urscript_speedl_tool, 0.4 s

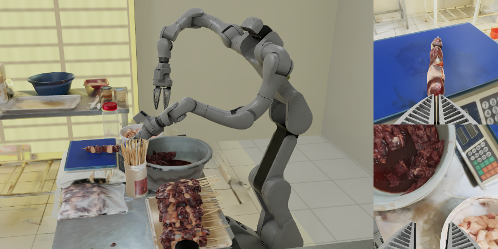R -141 633 2007, -7 97 -25, -96 0 28, 42. L -318 749 1730, -80 59 15, 20 2 98, 2. Camera 905, 0 34 94, 100 0 0

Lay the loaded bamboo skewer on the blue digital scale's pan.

speedl(in_tool([0.001, 0.000, 0.000, 0.00, 0.00, 0.00]), a=5) # right
rq_move(165) # right
speedl(in_tool([0.008, -0.006, 0.022, 0.00, -0.02, -0.06]), a=5) # left
rq_move(255) # left
